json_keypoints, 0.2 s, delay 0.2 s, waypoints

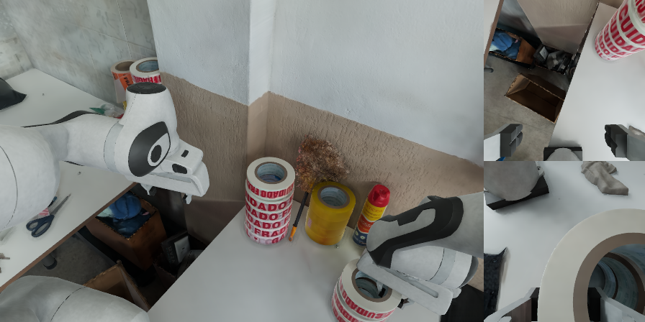R 309 -267 125, -27 10 -96, 37 93 0, 35. L 323 295 318, -1 0 -100, -2 -100 0, 78. Camera -126 -6 873, 73 19 -66, 26 -97 0
{"right": {"points": [341.5, -279.5, 240.1, 298.4, -292.8, 125.5, 318.7, -241.3, 125.3]}, "left": {"points": [324.1, 294.2, 437.6, 322.0, 245.6, 317.5, 323.7, 343.6, 317.8]}}

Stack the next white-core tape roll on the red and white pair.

{"right": {"points": [345.2, -280.3, 227.3, 308.9, -276.4, 112.5, 316.6, -258.0, 112.5]}}
